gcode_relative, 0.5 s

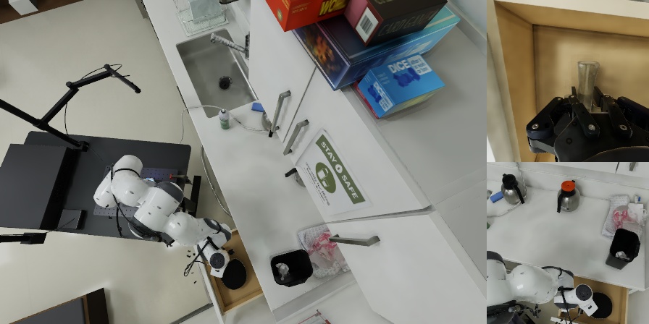R 469 -335 -117, 1 -3 -100, 85 53 -1, 37. Camera 576 -192 1296, -2 31 -95, 100 6 0

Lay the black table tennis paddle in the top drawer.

G91 G1 X-0.1 Y0.2 Z-13.0 A0.0 B0.0 C0.0 S0.3
